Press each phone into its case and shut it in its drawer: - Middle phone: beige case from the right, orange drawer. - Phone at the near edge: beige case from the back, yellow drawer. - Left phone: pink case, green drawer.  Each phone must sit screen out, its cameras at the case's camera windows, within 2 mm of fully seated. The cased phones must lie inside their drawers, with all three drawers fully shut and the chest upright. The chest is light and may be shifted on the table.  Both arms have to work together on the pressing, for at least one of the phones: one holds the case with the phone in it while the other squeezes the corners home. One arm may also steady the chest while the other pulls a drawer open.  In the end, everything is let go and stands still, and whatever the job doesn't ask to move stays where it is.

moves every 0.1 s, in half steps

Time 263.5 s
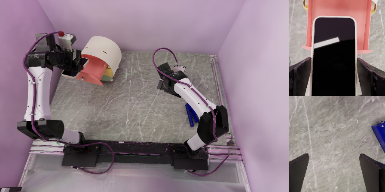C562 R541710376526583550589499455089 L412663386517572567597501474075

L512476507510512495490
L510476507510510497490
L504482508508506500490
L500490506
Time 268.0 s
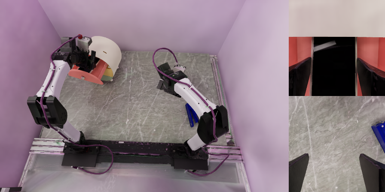C562 R541710376526583550589499455089 L419687409520571567595503469075

L506486494506500494490
L505486490504500494490
L505486490504500494490
L506486492504500496490
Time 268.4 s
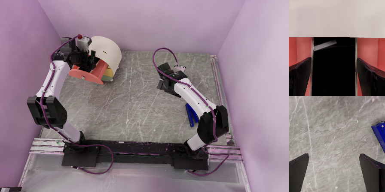C562 R541710376526583550589499455089 L419686409521570568595502469075

L506488492
L504494494
L502504496
L502510496
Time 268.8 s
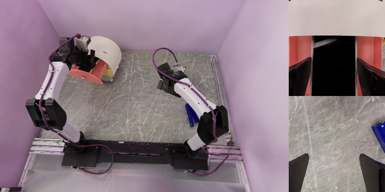C562 R541710376526583550589499455089 L420684409521568570595502469075

L502510496
L500510496
L500508498
L500508498
L500508498
L500508498
L500508498
L500508498
L500508498
L500508498
L500508498
L500506498
L500506498
L500506498
L500504500
hold
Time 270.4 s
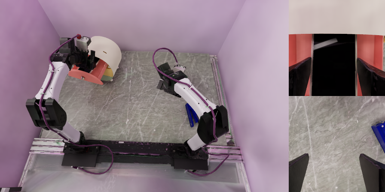C562 R541710376526583550589499455089 L420685408522570568595501469075

hold
L498496502
L498494504
L500494504
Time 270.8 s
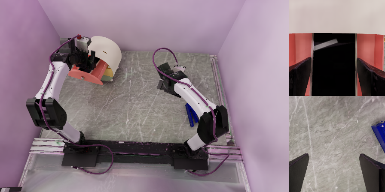C562 R541710376526583550589499455089 L420685408522570568595501469075

L500494504504498500516
L500494504504498500516
L498494504504498500514
L498496502
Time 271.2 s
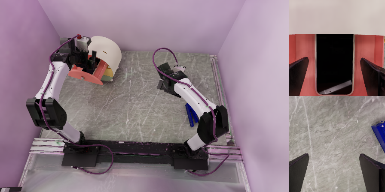C562 R541710376526583550589499455089 L420685408522570568595501469089

hold
hold
hold
L498500496
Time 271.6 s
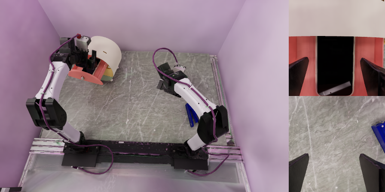C562 R541710376526583550589499455089 L420685409521569569595501469089

L498502496
L492478472496500500500
L487454451
L484426431
L478404423
